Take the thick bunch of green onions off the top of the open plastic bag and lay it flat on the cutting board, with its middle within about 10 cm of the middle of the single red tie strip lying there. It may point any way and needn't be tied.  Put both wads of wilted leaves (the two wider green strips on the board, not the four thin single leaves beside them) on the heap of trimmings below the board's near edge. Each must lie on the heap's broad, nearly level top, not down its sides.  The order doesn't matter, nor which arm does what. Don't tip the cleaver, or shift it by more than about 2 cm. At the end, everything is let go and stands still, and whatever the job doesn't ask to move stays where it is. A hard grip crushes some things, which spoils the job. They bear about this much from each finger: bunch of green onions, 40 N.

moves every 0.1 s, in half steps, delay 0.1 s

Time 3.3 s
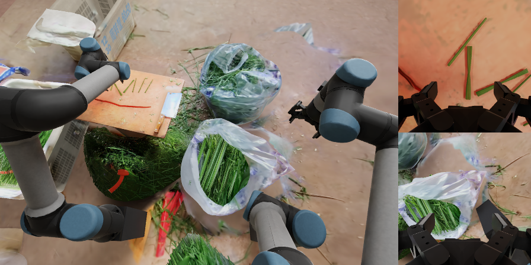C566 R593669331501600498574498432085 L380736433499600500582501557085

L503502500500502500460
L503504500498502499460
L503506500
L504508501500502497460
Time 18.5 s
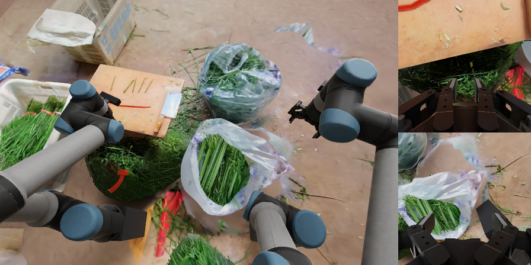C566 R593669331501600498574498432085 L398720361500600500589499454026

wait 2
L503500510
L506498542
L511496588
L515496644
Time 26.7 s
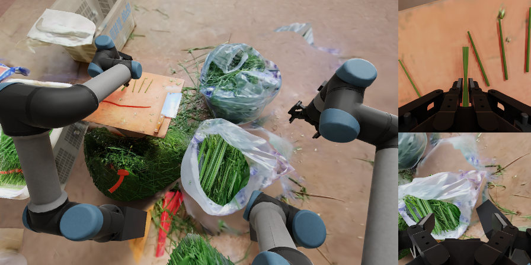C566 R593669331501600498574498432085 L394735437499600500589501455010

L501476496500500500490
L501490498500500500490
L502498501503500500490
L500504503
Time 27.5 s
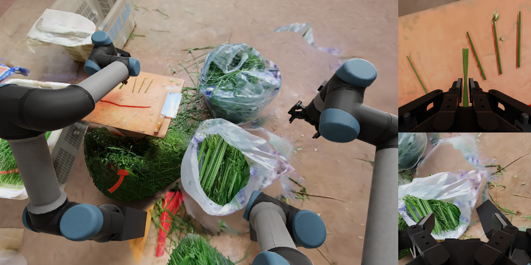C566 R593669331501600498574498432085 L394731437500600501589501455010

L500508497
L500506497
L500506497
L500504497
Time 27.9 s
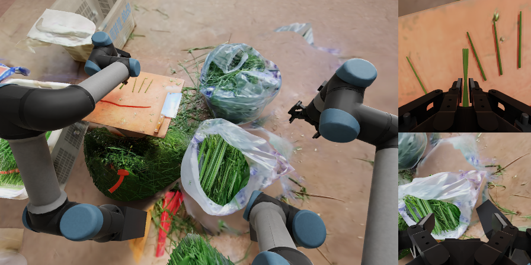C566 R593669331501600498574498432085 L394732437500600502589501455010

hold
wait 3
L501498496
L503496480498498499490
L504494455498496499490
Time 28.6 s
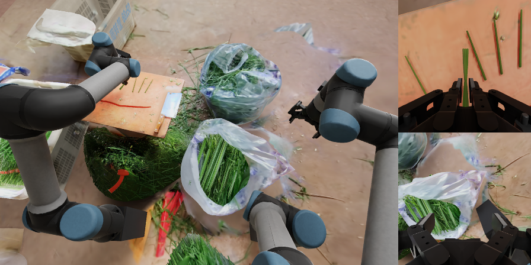C566 R593669331501600498574498432085 L394733436499600501589501455010

L505490426500494500490
L506486392500492500490
L506484362500490500490
L505486331501488498490
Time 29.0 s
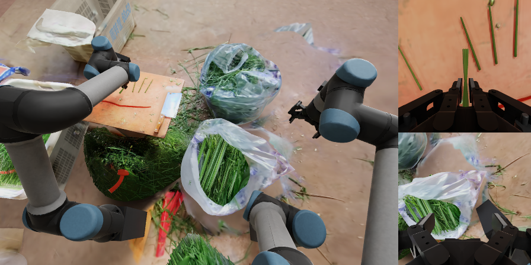C566 R593669331501600498574498432085 L395732426499600499590500457010

L501488306501486498490
L496494282503484500490
L491502266503482500490
L485508254503482500490
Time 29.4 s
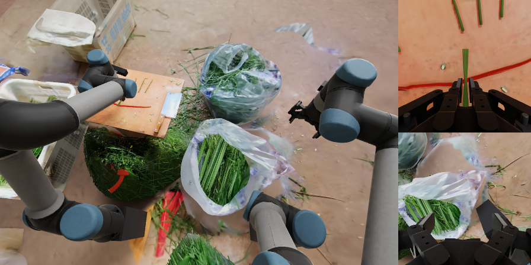C566 R593669331501600498574498432085 L394732402499600499593500463010

L480516250501482498490
L476522252501484498490
L472528264501484498490
L472530281501486498490
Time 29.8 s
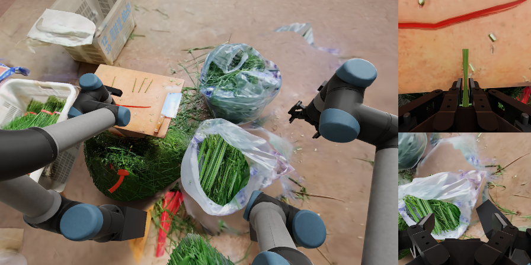C566 R593669331501600498574498432085 L392734372499600499595500469010

L473530310501488498490
L477526345501490498490
L482518387503494500490
L490512427
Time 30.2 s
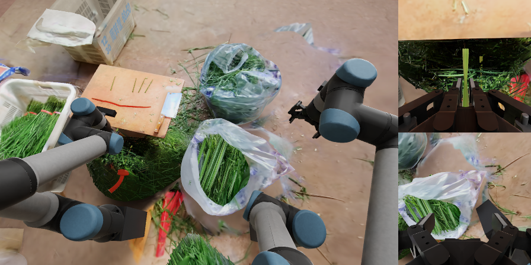C566 R593669331501600498574498432085 L389738352500600499596500474010

L496504459
L499500482
L500498493
hold
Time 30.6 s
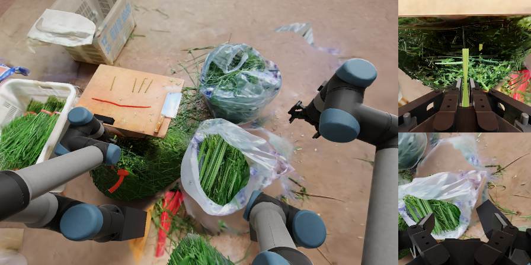C566 R593669331501600498574498432085 L388739345499600499597500475010

L500496503
L500496503
L500496503
hold
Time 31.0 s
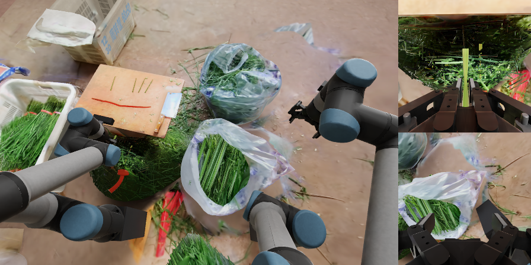C566 R593669331501600498574498432085 L388739345500600500597500475010

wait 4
L500510503
L502534507
L503568512
L504606515
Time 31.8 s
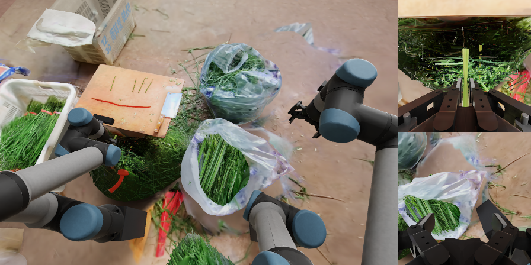C566 R593669331501600498574498432085 L388740345500600500597500475010

L502636511
L500654503
L496656492
L495642484
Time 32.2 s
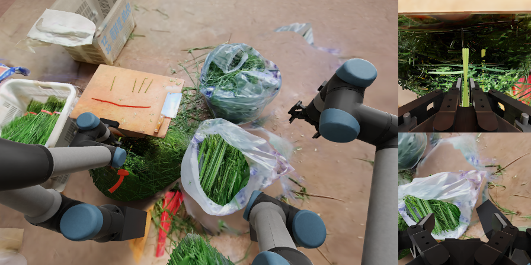C566 R593669331501600498574498432085 L389756347500600501597500475010

L494612481
L495576484
L495546486
L497526490
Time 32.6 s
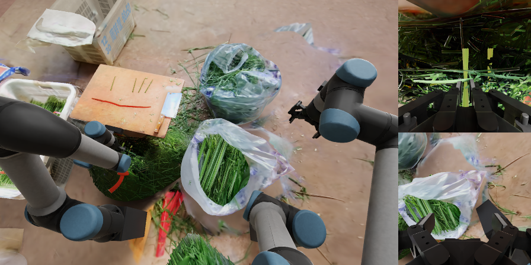C566 R593669331501600498574498432085 L388768346500600501597500475010

L498514493
L498508496
L498504496
L500502497
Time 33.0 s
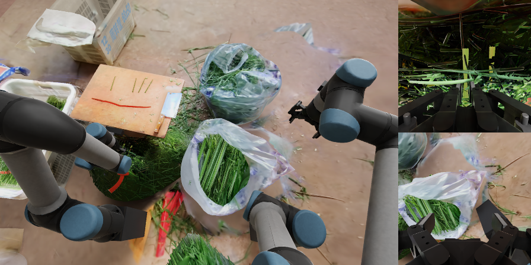C566 R593669331501600498574498432085 L388770345500600501597500475010

hold
L498500499498498499515
L500500500498498499515
L500500500500498500515
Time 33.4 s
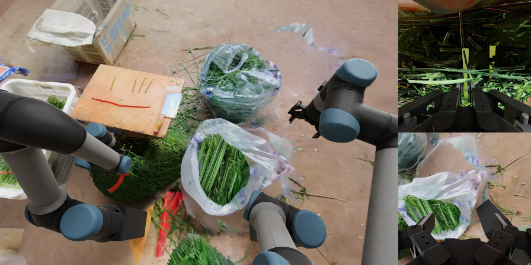C566 R593669331501600498574498432085 L388771345500600500597500475010

L502500501500500500515
L500500503500500500510
hold
hold
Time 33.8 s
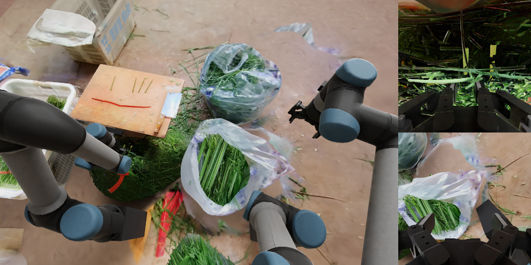C566 R593669331501600498574498432085 L388771345500600500597500475025

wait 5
L500460500
L500420500
L516378492500498500540
L534348485500498500540
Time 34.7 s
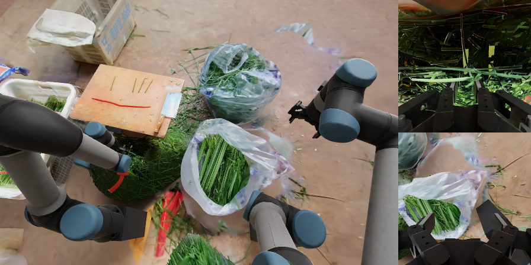C566 R593669331501600498574498432085 L388767345500600500597500475025

L563336472500504500540
L556372472500506500540
L574376465500512500540
L587380458500516500533
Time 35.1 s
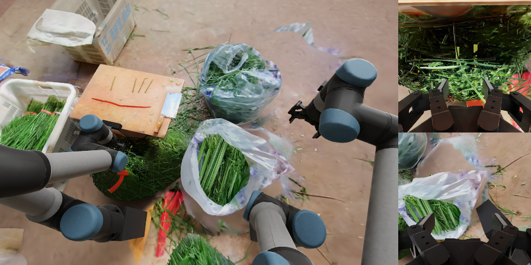C566 R593669331501600498574498432085 L394748343500600499597500474065

L603372452500520500520
L617362448500522500520
L594392458501518498510
L597390458501518498500
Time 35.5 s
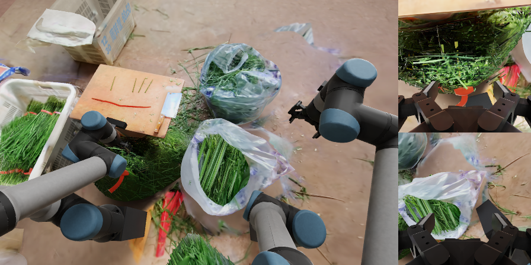C566 R593669331501600498574498432085 L406733338500600499594500466085

L571420468501514498500
L551444478501510498500
L530466487
L518482493
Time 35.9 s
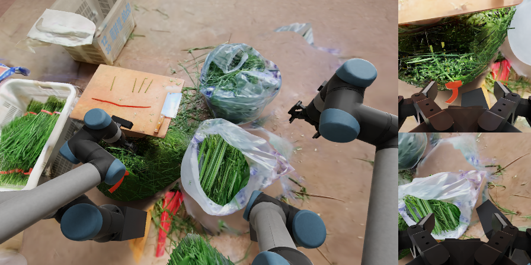C566 R593669331501600498574498432085 L413724334500600499592500462085

L510490497
L506494499
L504496501
hold
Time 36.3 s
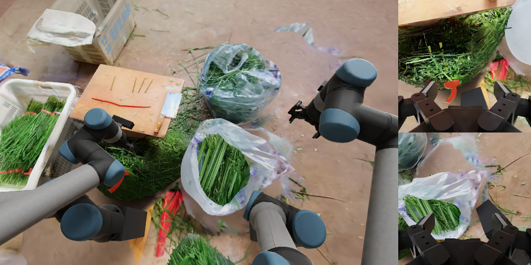C566 R593669331501600498574498432085 L415723334500600500592500461085

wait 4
L506502505
L531502518
L570504537
L618508559
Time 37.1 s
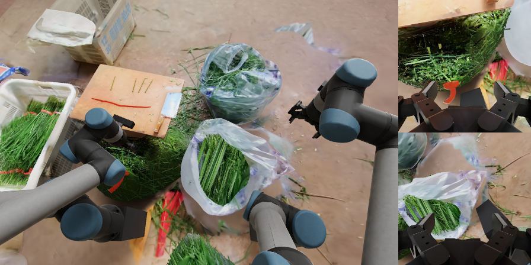C566 R593669331501600498574498432085 L416723335500600500592500461085

L670518577
L721534586
L766556585
L719550562
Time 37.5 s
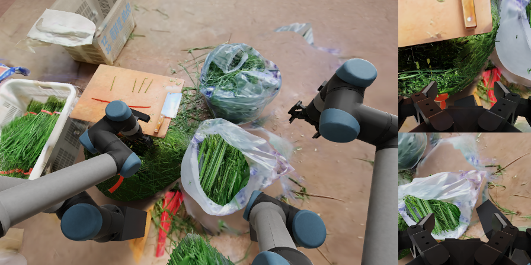C566 R593669331501600498574498432085 L434724343500600500592500461085

L746572549
L764596531
L714582518
L739608502
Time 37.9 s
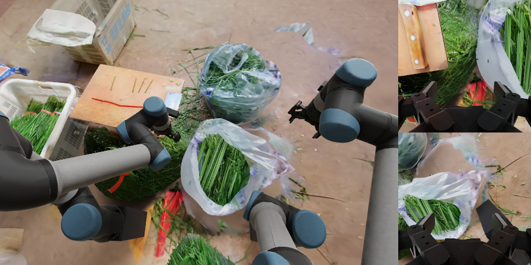C566 R593669331501600498574498432085 L464732350500600500592500461085

L750630483
L700610480
L709628465
L701638449
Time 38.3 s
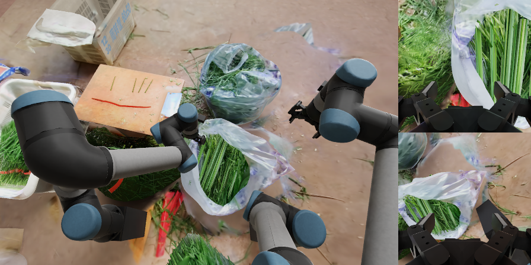C566 R593669331501600498574498432085 L492745350501600500592499461085

L694644438
L672636434
L632610444
L586576459
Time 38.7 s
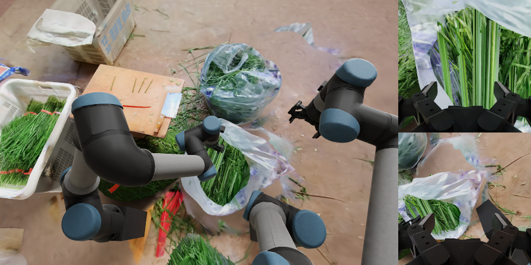C566 R593669331501600498574498432085 L515760344501600500592499461085

L549546474
L524526485
L510514493
L502508497
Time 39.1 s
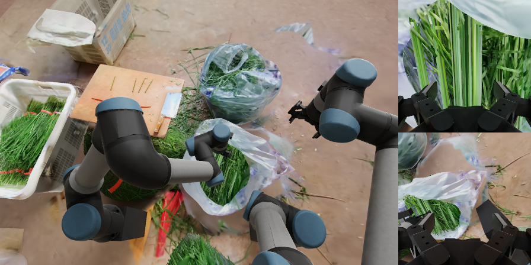C566 R593669331501600498574498432085 L523767340501600500592499461085

L501506498
hold
hold
hold
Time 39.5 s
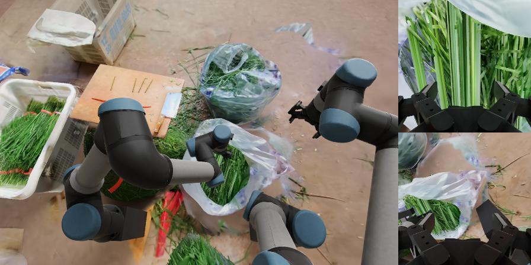C566 R593669331501600498574498432085 L524768339500600500592500461085

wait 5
L499510502500498500494
L499522502502498501494
L500534500502496501494
L500544500
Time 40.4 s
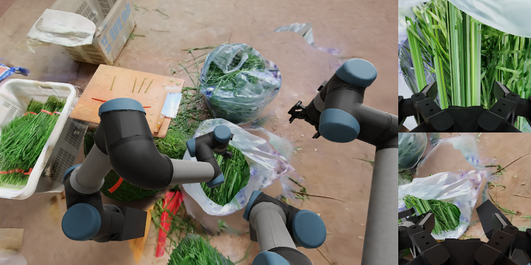C566 R593669331501600498574498432085 L524769340500600500592500461083

L501546498499494502500
L501548498
L501550498
L501550498
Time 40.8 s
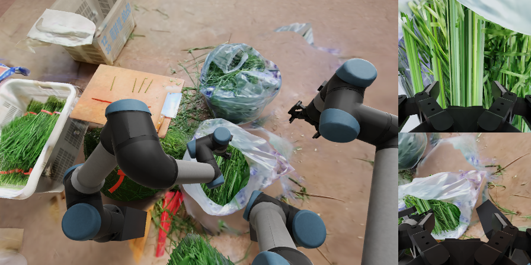C566 R593669331501600498574498432085 L523774340500600500593501463079

L501552498
L501552498
L501544498
L501532498500500500470
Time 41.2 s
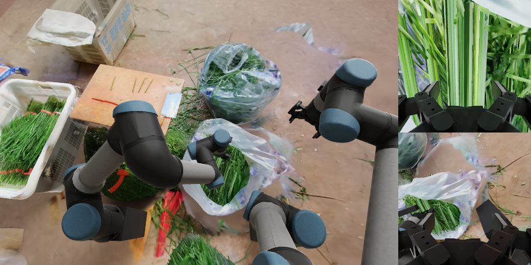C566 R593669331501600498574498432085 L523780340499600500593501463079

L501522498500500500470
L501512498500500500470
L501508498
L501506498500500500483
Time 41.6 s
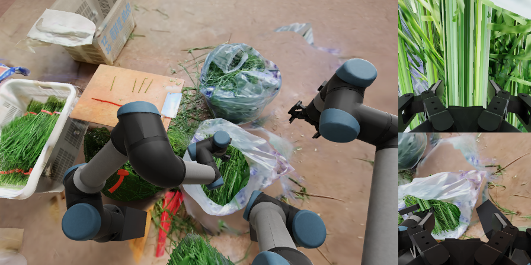C566 R593669331501600498574498432085 L523783340499600500593501463060

L498500499
hold
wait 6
L495476496496500502500
L494452495490500503500
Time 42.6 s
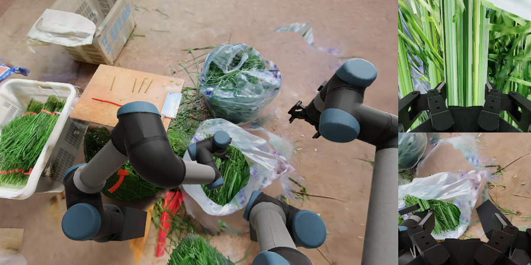C566 R593669331501600498574498432085 L523783340499600500593501463050

L471424478480500507500
L449402464472500511500
L424388448466500512500
L402382434462500514500
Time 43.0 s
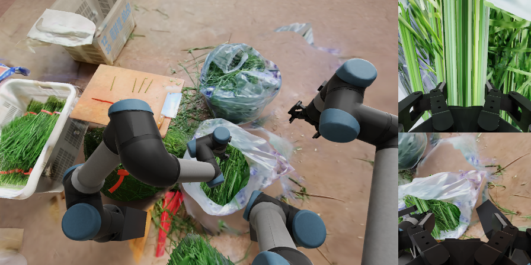C566 R593669331501600498574498432085 L521775338497600493593501463050

L388380423463500512500
L408408439473500510500
L405408436474498511500
L405400436480498507500
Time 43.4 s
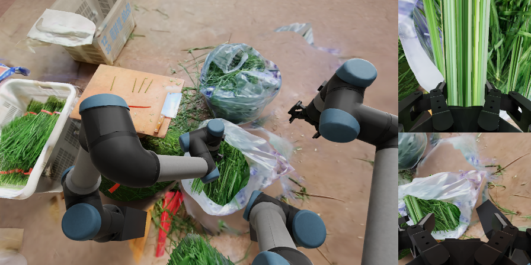C566 R593669331501600498574498432085 L509762330491597479593501463050

L399388432484498505500
L407364438494500501500
L416348445504500498500
L440378463507500498500
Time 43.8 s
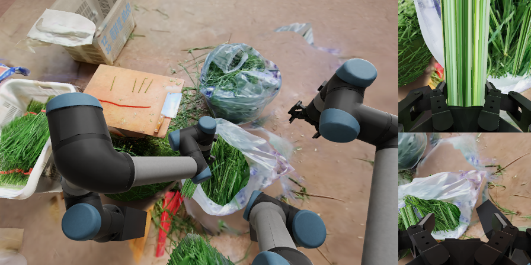C566 R593669331501600498574498432085 L498749322489596473593500463050

L458368473518500493500
L470360483527500490500
L483344490535500486500
L489332494540500483500
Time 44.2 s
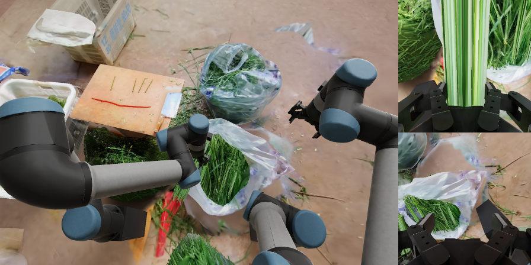C566 R593669331501600498574498432085 L492730319492598481593501463050

L495368496532500487500
L497410498523500490500
L497448498514500495500
L497474498507500498500
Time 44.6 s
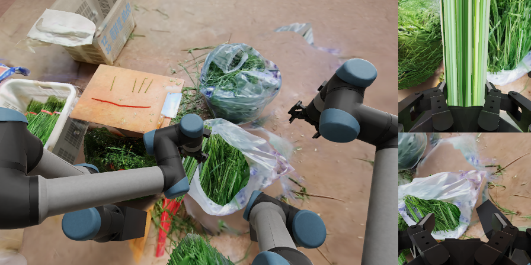C566 R593669331501600498574498432085 L492716318497600493593500463050

L497488498
L498494499
L500498497
hold
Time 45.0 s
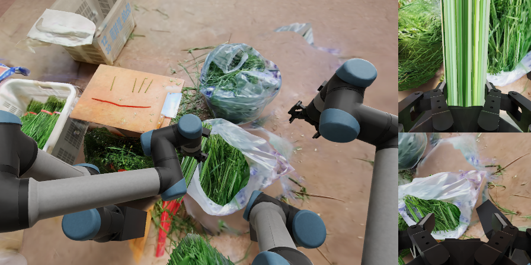C566 R593669331501600498574498432085 L491714318498600496593501463050

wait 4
L498502509500496500500
L492504534500486500500
L478506573500470500500
L462510621500452500500
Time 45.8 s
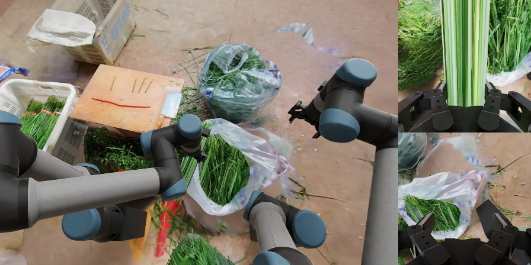C566 R593669331501600498574498432085 L491714319497600496594501465050

L438512669503432500500
L409516714503416500500
L373522750503400500500
L390518703503418500500
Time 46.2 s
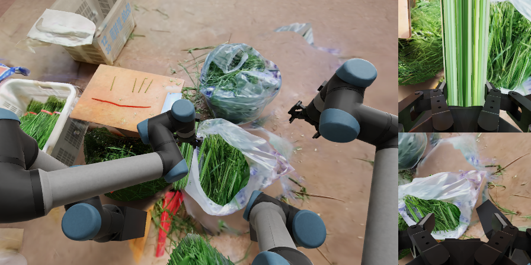C566 R593669331501600498574498432085 L484716337498600495599501489050

L357522718504410501500
L319528727504402501500
L347522683504420501500
L304528698504410501500
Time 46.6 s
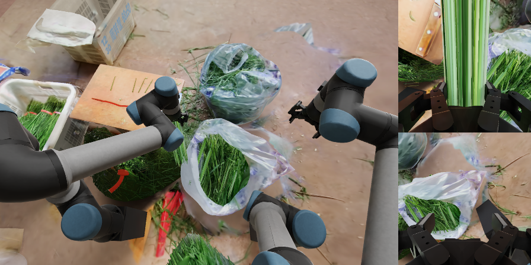C566 R593669331501600498574498432085 L468718363500600496596501527050

L349520644503434500500
L304528658503420500500
L260534663504410501500
L299528631504426501500
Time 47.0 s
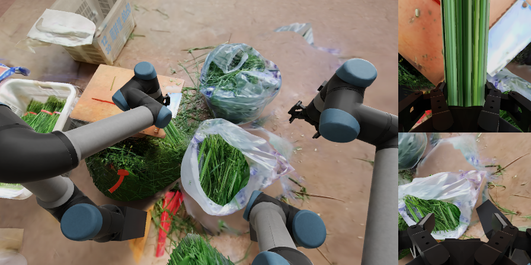C566 R593669331501600498574498432085 L447722383500600497583501556050

L262534631503418502500
L320524593502440501500
L293528589502434501500
L274532581502430501500
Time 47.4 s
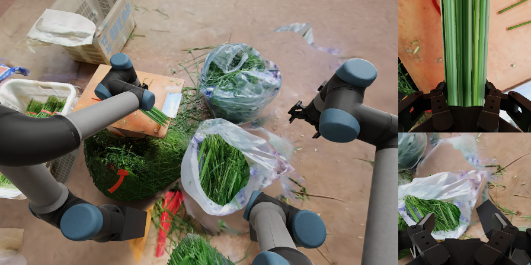C566 R593669331501600498574498432085 L419726399500600498558501581050

L262534574503428502500
L277532560503434502500
L322524544503448502500
L380516527503466500500
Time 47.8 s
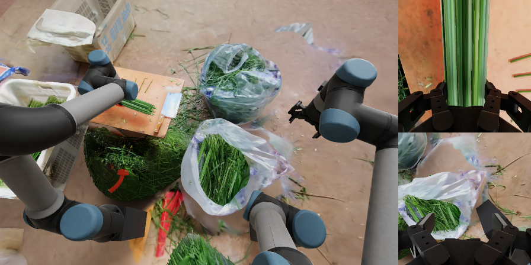C566 R593669331501600498574498432085 L396729406500600499536501593050

L427510518503480500500
L460504510503488500500
L480502507500494500500
L488500506
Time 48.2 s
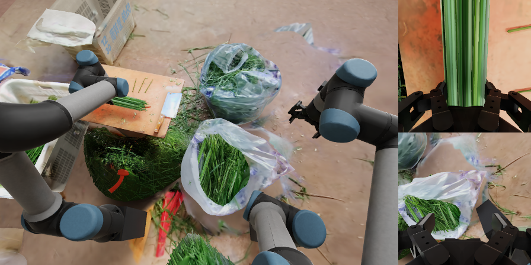C566 R593669331501600498574498432085 L385731408500600500526500597050

L492500507
L495500504
L498500503
hold
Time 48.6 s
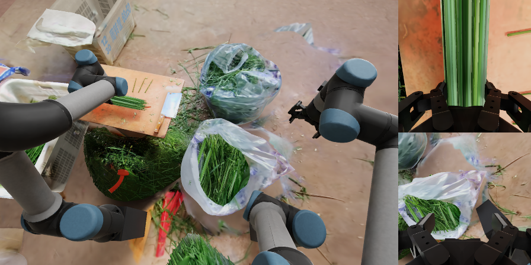C566 R593669331501600498574498432085 L383731409500600499525501597050

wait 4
L501512498
L501524498
L501536498
L501544498
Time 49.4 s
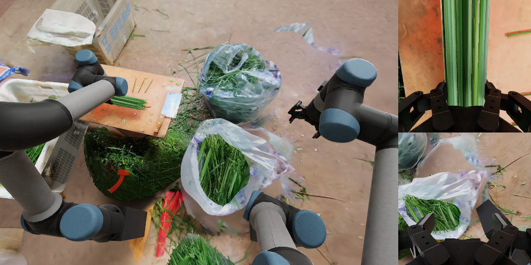C566 R593669331501600498574498432085 L383732409500600499525501597050

L501548498
L502550497502500501500
L502548497
L502536497502500501527
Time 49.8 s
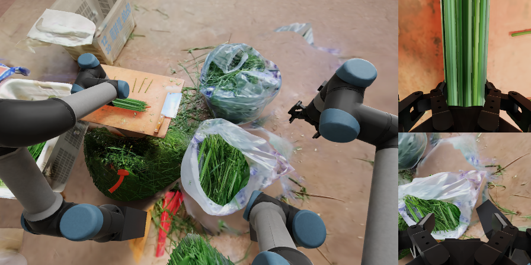C566 R593669331501600498574498432085 L383737409500600500525500597050

L502526497500502500527
L502516497500502500527
L502510497500502500527
L502506497500500500515
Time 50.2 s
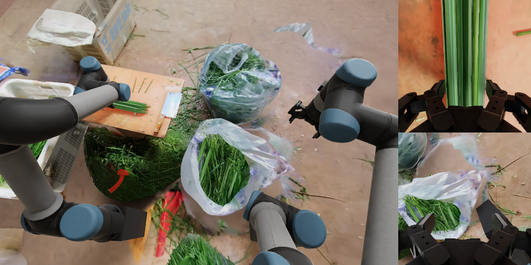C566 R593669331501600498574498432085 L383740409500600500525500597069

L502504497
L502504497
L501504498
hold
